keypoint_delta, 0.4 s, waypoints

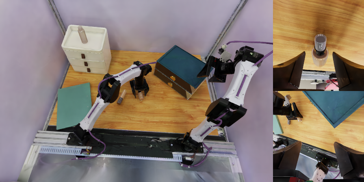R 392 647 475, -42 77 47, 88 48 1, 85. L 51 929 515, 2 100 -8, 97 0 23, 66. Camera 949, 2 86 51, 100 -3 0

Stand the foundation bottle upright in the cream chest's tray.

R500500500504502500496498500 L504503500460501491540501510
